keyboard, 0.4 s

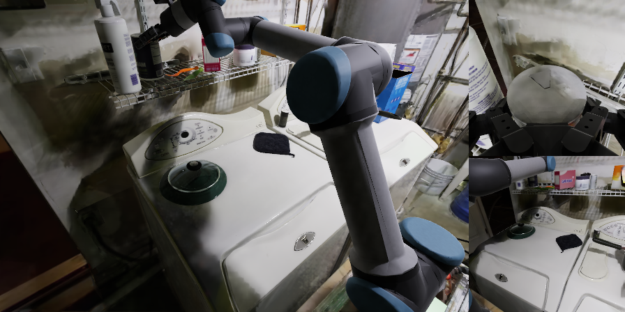R -292 139 835, -83 50 23, 27 1 96, 80. Camera 571, 1 58 81, 100 -1 0

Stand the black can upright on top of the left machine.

> s1 x40
